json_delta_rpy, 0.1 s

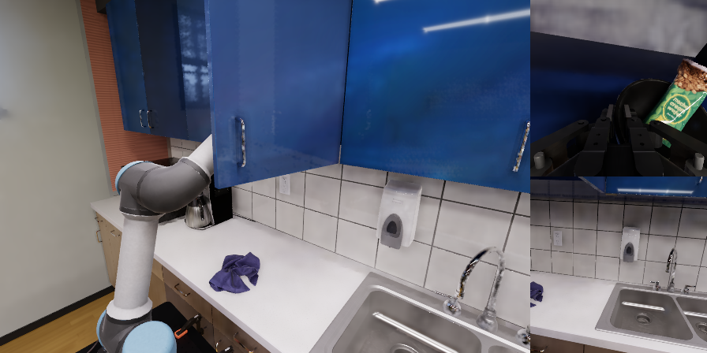R 688 108 701, 80 -20 -57, -9 -97 22, 10. Camera -179 -533 751, 72 64 -27, 66 -75 0

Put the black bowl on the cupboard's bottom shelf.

{"arm": {"position": {"x": 0.1, "y": -0.2, "z": -0.3}, "grip": 0.00}}
